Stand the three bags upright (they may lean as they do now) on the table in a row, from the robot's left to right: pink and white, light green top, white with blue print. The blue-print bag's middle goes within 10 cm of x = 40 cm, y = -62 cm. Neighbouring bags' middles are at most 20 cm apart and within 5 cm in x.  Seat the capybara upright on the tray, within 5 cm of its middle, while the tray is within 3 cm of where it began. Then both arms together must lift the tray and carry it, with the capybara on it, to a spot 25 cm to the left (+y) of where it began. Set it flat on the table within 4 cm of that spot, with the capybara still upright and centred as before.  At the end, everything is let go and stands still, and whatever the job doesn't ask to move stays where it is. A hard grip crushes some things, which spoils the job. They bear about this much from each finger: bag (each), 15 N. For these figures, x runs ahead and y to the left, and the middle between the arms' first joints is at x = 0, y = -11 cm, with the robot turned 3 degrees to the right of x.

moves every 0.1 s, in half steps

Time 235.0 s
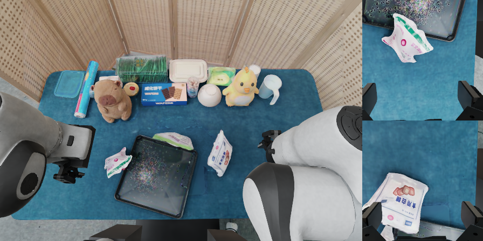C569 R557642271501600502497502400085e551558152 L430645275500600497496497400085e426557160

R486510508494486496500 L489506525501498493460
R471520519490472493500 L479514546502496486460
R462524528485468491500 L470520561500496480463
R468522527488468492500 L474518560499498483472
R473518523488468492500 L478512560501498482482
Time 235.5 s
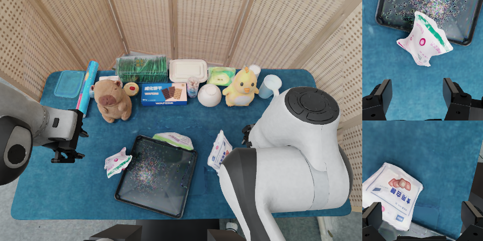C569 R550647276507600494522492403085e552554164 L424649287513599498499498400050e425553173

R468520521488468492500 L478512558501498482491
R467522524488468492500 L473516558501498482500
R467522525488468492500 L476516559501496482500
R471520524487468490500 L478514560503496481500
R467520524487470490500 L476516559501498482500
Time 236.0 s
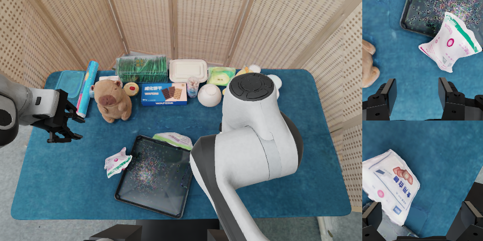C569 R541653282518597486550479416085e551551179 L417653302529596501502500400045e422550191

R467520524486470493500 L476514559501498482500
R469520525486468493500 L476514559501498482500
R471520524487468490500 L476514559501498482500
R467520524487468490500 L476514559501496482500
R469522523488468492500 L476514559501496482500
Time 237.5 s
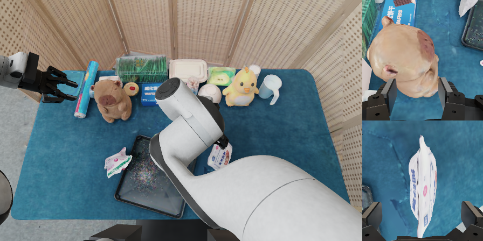C569 R528673292542589483582455466085e544553210 L400664341566575508512500401045e415567242

L493514529501498488500
L494512520501500493500
L499506513
L504504514499500498500
L504512514
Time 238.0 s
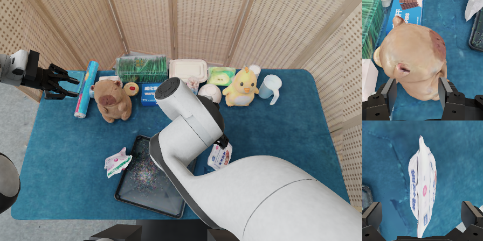C569 R528673292542589483582454466085e544553210 L400667346569572509512500401045e413571247

L503514512500500496500
L501510513
L499508513
L501506508
L502502504
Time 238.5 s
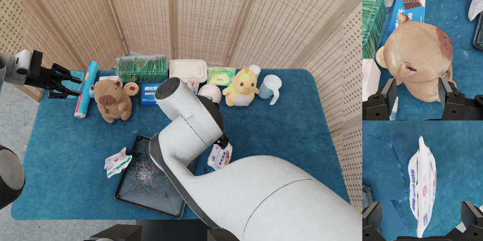C569 R528673292542589483582454466085e544554210 L400669348570571509512500401045e412574249

hold
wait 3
R513524494500500500491
R524548489500500500491
R530562489501502502494
R525552493
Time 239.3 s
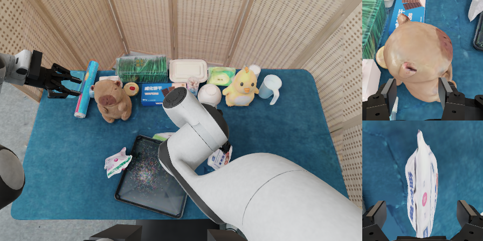C569 R533682290542589482582454466076e544554213 L400669348570571509512500401045e412574249

R516530497
R512524497
R511524495
R512524497
R510520498
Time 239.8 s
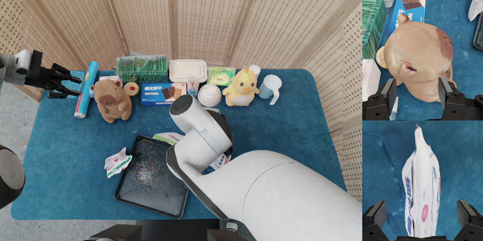C569 R536689289542589482582454466076e544555215 L400669348570571509512500401045e412574249

R506514499
R506512499
R506510499
R506510499
R506512499
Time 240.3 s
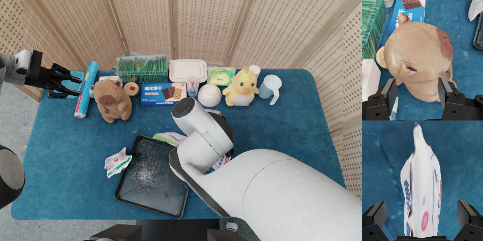C569 R537691288542589482582454466076e545556217 L400669348570571509512500401045e412574249

R504510500
R503506501
hold
hold
hold
R503500501500500500460
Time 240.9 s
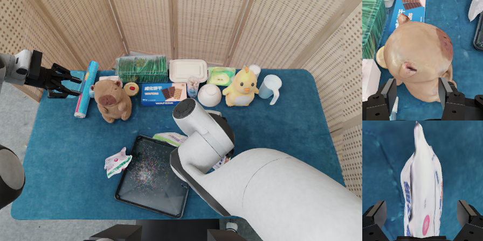C569 R537692288542589482582455466074e545556217 L400669348570571509512500401045e412574249

R502500499500500500460
R502500499500500500462
R500500500500500500472
R500500500500500500481
R500500500500500500491
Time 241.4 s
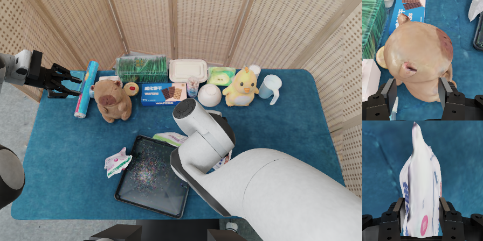C569 R538692288542589482582455466035e545556217 L400669348570571509512500401045e412574249

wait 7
R500494500
R500486500
R500462500
R500438500
R499450498
R499482498
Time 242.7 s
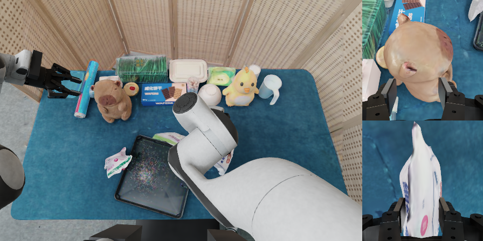C569 R538684288542589482582455466035e545554211 L400669348570571509512500401045e412574249

R499504498
hold
R499490503
R500492500
R500496500
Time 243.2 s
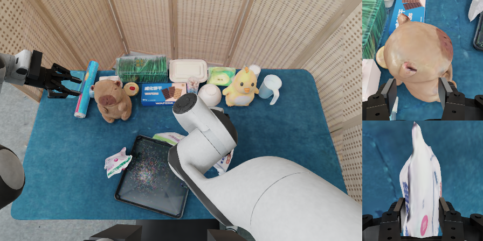C569 R538685288542589482582455466035e546554212 L400669348570571509512500401045e412574249

hold
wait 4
R528500503500494500500
R554500509500490500500
R571502512501488502500
R567502514501486502500
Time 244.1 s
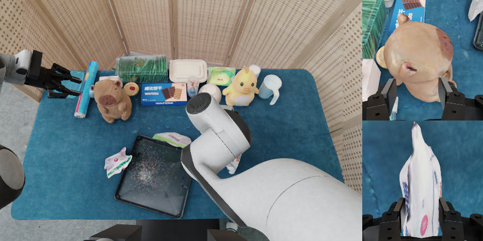C569 R549684290543589485585455472035e548553210 L400669348570571509512500401045e412574249

R560502513500486500500
R562502512500488500500
R565502513503488501500
R564502511503486501500
R563502509501486502500
